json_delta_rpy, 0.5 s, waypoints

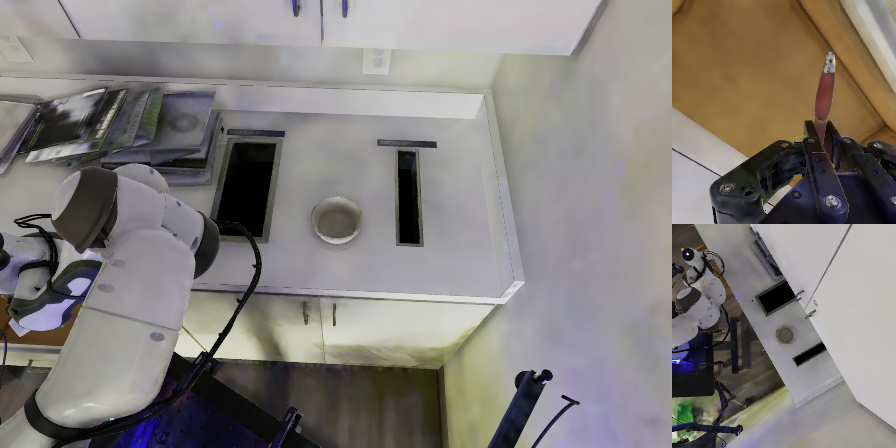R 140 555 -21, -8 20 -98, -95 28 13, 12. Camera 158 -235 1008, 44 25 -86, 49 -87 0

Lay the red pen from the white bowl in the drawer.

{"arm": {"position": {"x": -7.5, "y": 19.6, "z": -104.4}, "rotation": {"roll": -2.6, "pitch": -6.2, "yaw": 0.7}, "grip": 0.00}}
